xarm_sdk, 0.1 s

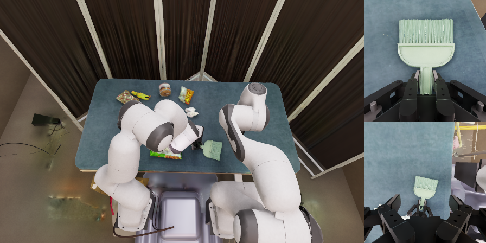R 334 -255 311, 2 -1 -100, -100 -1 -2, 85. L 351 -99 23, -8 -49 -87, -99 17 0, 21. Camera -183 8 1253, 49 1 -87, 6 -100 2
right.set_servo_cartesian([334.1, -255.2, 311.4, -179.1, -0.4, -89.4])
right.set_gripper_position(850)
left.set_servo_cartesian([351.1, -98.8, 22.7, -180.0, -29.5, -99.9])
left.set_gripper_position(207)

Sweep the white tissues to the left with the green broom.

left.set_servo_cartesian([351.4, -100.5, 22.7, -180.0, -29.9, -99.9])
left.set_gripper_position(35)
